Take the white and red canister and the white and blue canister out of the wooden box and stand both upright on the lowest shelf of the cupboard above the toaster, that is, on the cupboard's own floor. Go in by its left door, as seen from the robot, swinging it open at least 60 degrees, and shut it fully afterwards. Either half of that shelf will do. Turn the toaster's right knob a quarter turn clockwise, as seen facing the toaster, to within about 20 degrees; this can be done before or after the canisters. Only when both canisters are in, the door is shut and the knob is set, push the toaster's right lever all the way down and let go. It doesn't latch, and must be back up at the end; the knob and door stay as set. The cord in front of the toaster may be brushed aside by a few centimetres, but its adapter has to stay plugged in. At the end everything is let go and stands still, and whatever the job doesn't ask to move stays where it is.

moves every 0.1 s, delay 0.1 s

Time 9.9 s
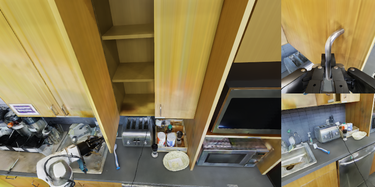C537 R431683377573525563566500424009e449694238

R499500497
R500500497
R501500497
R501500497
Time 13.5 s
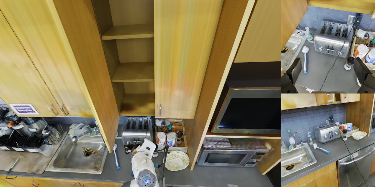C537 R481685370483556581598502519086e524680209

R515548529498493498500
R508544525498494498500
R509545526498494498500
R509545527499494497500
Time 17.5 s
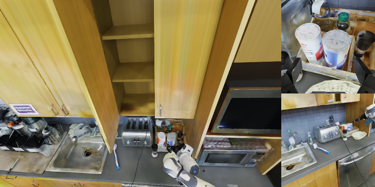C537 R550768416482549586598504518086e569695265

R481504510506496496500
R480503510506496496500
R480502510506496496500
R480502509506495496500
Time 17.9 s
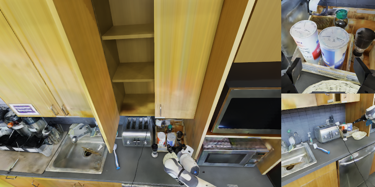C537 R551772417483548586598505517086e571698267

R480499508506495496500
R479497508506495495500
R478494507505495495500
R477493507505495495500
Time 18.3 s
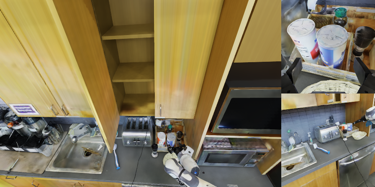C537 R552774417482547587598505517086e573700268

R477492507505495495500
R477493506505495495500
R479494505504496496500
R485497503503497497500
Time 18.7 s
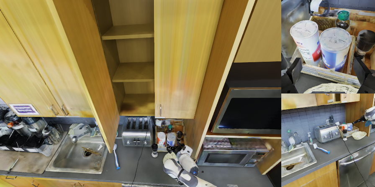C537 R549773419481545587598502520086e573701269

R491498500
R497500498
R501500497
R502500497
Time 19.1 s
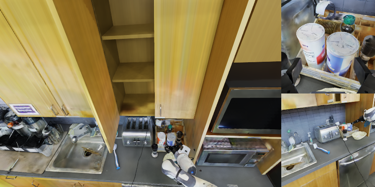C537 R546772420481544588598499522086e573701271

R501500497
R501499498
R501499498
hold
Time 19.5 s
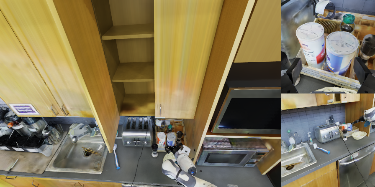C537 R546772419481544588598499522086e573701271

hold
hold
R498498500
R498498500
hold
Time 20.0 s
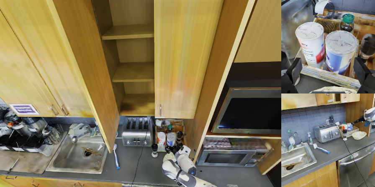C537 R546772419481544588598500522086e573701270

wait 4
R504504506
R507507511
R513511521
R518516531
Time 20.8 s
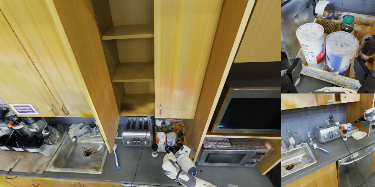C537 R547772419481544588598500522086e573701271

R515520538
R510522541
R504518534
R501518531
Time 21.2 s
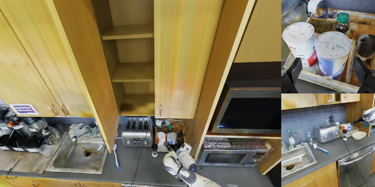C537 R551776426481545588598501520086e573705276

R500517528
R500517526
R501514522
R501512520
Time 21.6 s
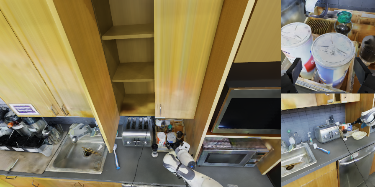C537 R550780431481544588598502521086e574709281

R501511519
R502511518
R501511518
R501511518
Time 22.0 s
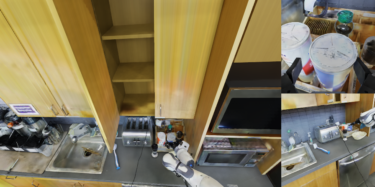C537 R549781434480544588598502521086e574711284

R500511518
R500510517
R500509514
R500507512
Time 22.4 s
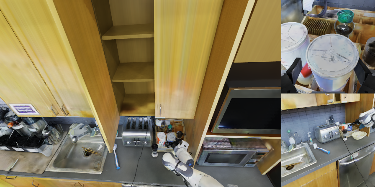C537 R549783436480544588598502521086e574712286

R501506510
R501506509
R501506509
R500505508
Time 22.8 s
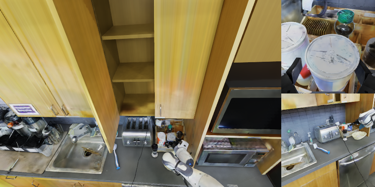C537 R549783437480544588598501521086e574713287

R501504506
R501502504
hold
hold
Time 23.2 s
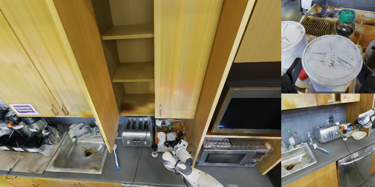C537 R549785439480544588598499522086e573715289

R501498499
R501499498
R500499498
R500499498
R500499498
R500499498
R500498498
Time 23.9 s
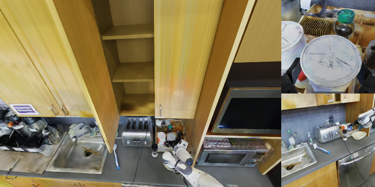C537 R549785440481544588598500522086e573715289

R500498498
R499498498
R499498498
R499498498
R500498498
R500499498
R500499498
R499500498
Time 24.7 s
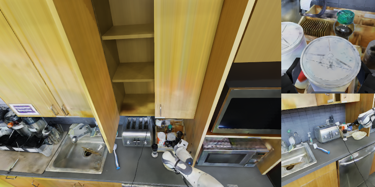C537 R549785440481544588598500522086e573715289

R499501498
hold
R500500499500500501460
R500500500500500501460
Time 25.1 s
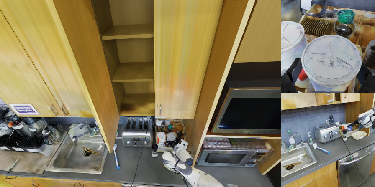C537 R549785439481544588598500522084e573714289

R500500500500500501460
R498501501500500501460
R498501501500500500460
R498501501500500500460
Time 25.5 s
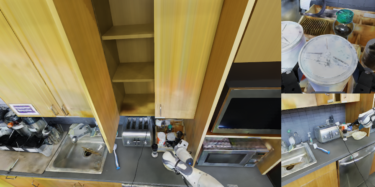C537 R550784439481544588598500521075e573714288

R498501501
R498501501
R498501501
R498501501
R498501501
R498501501
R498489501
R498477501
R499456501
R498435501
R499418500
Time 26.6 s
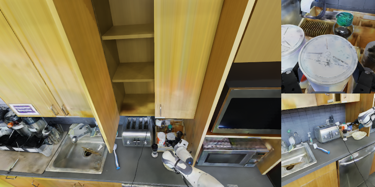C537 R549781439481544588598500521075e572712288

R500410498
R500411489
R499416482498500500490
R494426467497499500490
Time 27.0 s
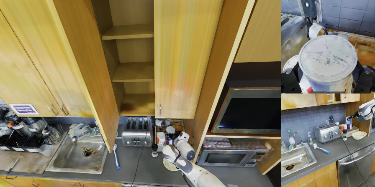C537 R547756440479542588597500523075e567699281

R491436455497498499490
R489444445498498499490
R487449440498498499490
R485449441498497499490
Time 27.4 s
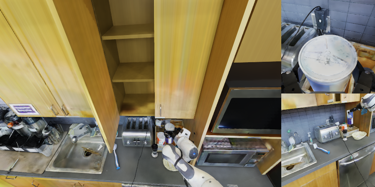C537 R542736429475543587596501527075e562688266

R483447443499497499490
R479442451
R475438457500498499490
R470435467
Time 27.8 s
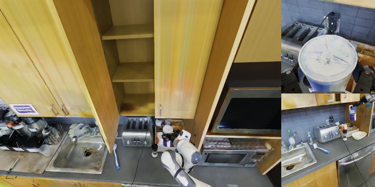C537 R534721413471544585595500532075e556682249

R467433474501499500490
R465431484
R464431492
R464429500
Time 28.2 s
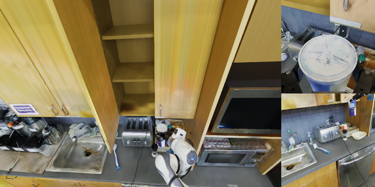C537 R520705406468545584594500535075e549678239

R464427507
R464426510501503499490
R465425513501503499490
R465425514501504499490
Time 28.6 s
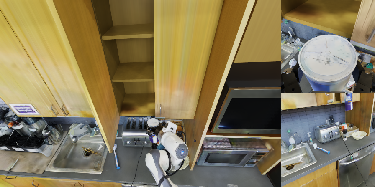C537 R505688405467545583593501536075e541674239

R466424514501504500490
R467424517501504500490
R468424519501504500490
R471426525501504500490
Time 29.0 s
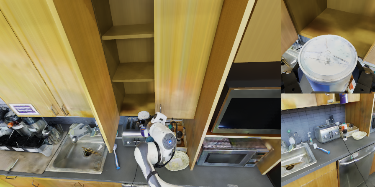C537 R490671408467545583593501537075e532670244

R472427530502505500490
R475429536502504500490
R475430540502504500490
R476432544502503500490
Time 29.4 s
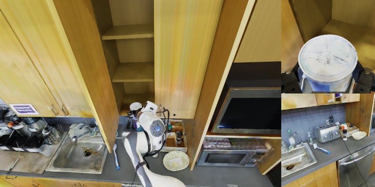C537 R478656414468546583593501536075e522668253

R478432546503503500490
R488445536503503500490
R496457524504503498490
R504468513504502498490
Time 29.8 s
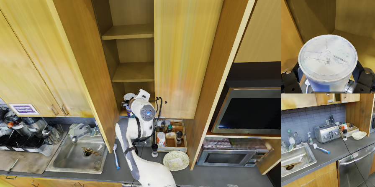C537 R470645425468546583594502535075e511667266

R509473504503502499490
R512475500503501499490
R512476497503501500490
R510480497
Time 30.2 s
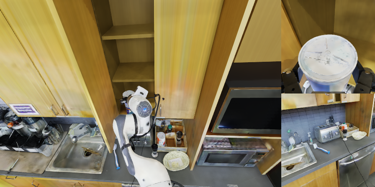C537 R469642427470546584594501534075e507668270

R505487498
R501495499
hold
R499503501
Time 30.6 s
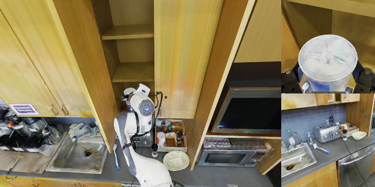C537 R472637427470544585594500533075e508668270

R499503501
R500502500
R500502500
hold
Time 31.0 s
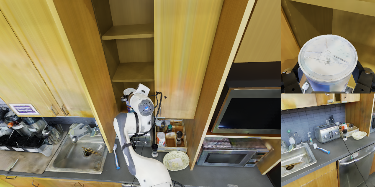C537 R471638427470544585594500533075e507668270

hold
R498504508
R495508516
R490513529500499500490
R487515540
R489509536
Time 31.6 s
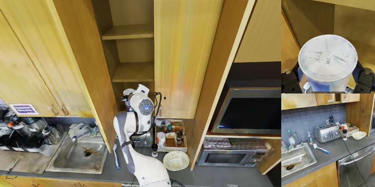C537 R469641430468545583594502535075e505669273

R490509541
R489508543502501498490
R493504536
R493508539
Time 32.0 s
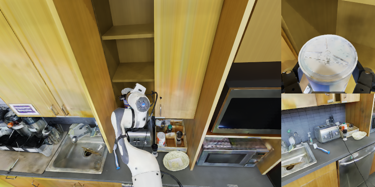C537 R465646440467545583593501536075e499672281

R491512541501500499490
R493509533
R494515532
R495520529
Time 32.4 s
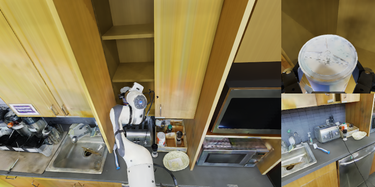C537 R461650449467544583593500537075e494677291

R497515521
R499517518
R501515514
R502515512
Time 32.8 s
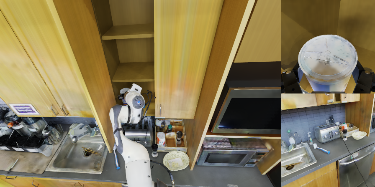C537 R459657455467545583593500537075e492680296

R503512509
R505513506
R506512503
R506512501
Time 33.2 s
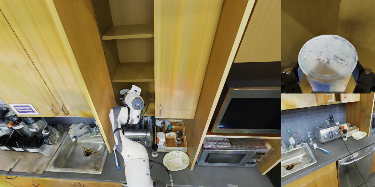C537 R458661457468545583593499537075e491681297

R505511500
R504510498
R504510496
R503509495
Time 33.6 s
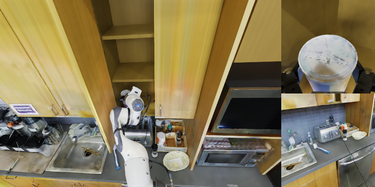C537 R459664459468544584593499536075e491681297

R503509494
R503509494
R503509494
R503509495
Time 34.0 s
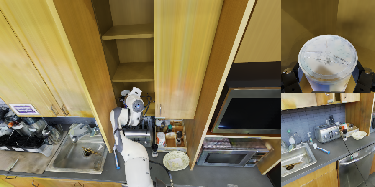C537 R459664459468543584593499536075e491681296

R503509495
R502509496
R501508497
R500508499
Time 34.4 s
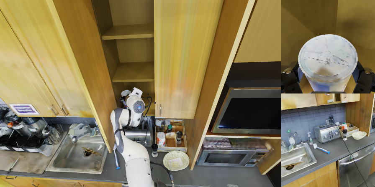C537 R460664458468543585593499536075e492680294

R499507500
R498507501
R497507502
R497507502
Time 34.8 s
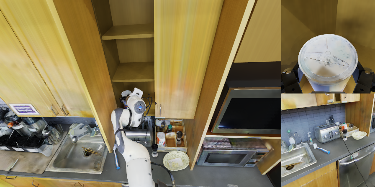C537 R460664457467543584593500536075e492679294

R497507502498500499514
R497507502498500499511
R497507502498500499511
R499503502499500499505
